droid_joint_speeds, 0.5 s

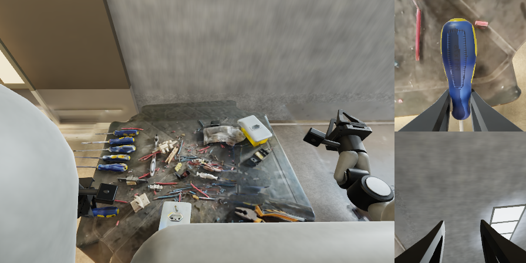R joints 35 46 19 -133 -49 16 8, 498 -367 170, 98 -17 10, -10 0 99, 38. L joints -61 87 -97 -108 -1 6 -39, 279 355 29, -3 -11 -99, -100 1 3, 21. Torso joints 520. Base. Camera 63 61 567, 69 0 -72, -1 -100 -1

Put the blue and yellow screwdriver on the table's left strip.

[0.00, 0.00, 0.00, 0.00, 0.00, 0.00, 0.00, 0.57, 0.06, -0.06, 0.02, 0.06, 0.00, 0.00, 0.06, 1.00, 0.000, 0.000, 0.000, 0.000]
